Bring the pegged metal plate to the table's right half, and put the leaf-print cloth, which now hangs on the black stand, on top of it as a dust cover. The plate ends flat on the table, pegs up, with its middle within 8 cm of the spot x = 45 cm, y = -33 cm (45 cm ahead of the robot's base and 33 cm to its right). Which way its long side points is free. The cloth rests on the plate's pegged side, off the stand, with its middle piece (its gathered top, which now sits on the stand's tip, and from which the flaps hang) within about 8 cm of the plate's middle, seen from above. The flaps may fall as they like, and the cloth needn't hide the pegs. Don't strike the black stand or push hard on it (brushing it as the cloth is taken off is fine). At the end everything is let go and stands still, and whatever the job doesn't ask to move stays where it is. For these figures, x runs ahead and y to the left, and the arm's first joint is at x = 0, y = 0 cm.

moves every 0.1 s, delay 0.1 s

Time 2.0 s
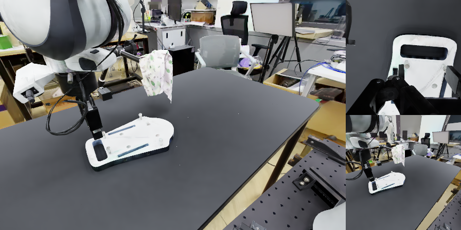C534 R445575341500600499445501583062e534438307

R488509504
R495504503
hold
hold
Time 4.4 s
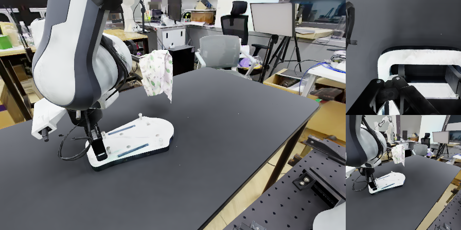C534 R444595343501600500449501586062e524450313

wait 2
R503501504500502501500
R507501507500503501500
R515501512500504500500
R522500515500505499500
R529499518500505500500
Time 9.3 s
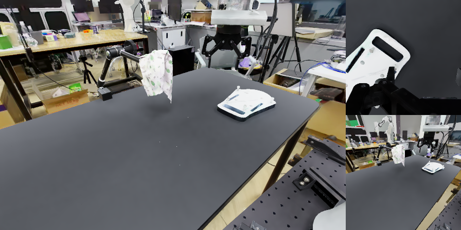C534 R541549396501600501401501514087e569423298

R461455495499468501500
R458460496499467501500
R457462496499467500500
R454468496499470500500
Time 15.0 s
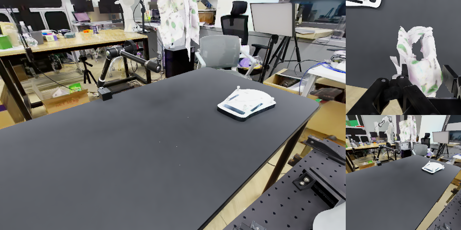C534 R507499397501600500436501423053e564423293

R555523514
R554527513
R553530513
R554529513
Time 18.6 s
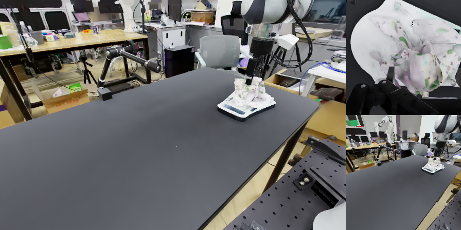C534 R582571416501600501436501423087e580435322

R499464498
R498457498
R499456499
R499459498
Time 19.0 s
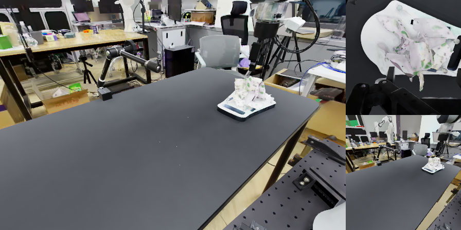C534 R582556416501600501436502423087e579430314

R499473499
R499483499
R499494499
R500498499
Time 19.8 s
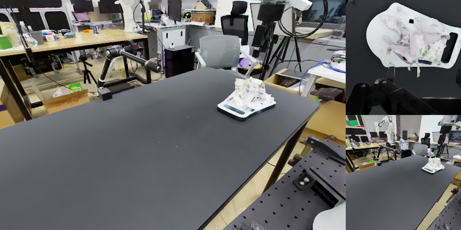C534 R582546416501600501436501423087e578427309

hold
hold
hold
hold
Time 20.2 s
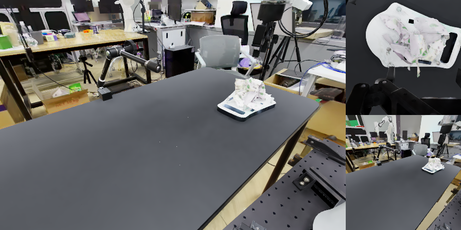C534 R582546416501600501436501423087e578427309

hold
hold
hold
hold
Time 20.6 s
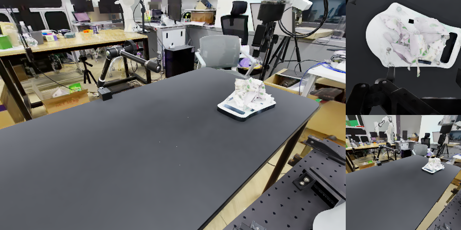C534 R582546416501600501436501423087e578427309

hold
hold
hold
hold
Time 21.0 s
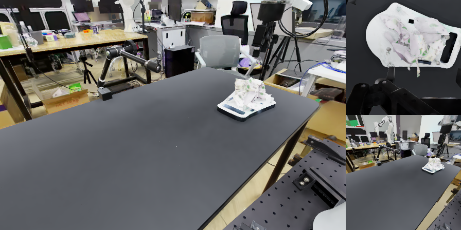C534 R582546416501600501436501423087e578427309

hold
hold
hold
hold
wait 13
done
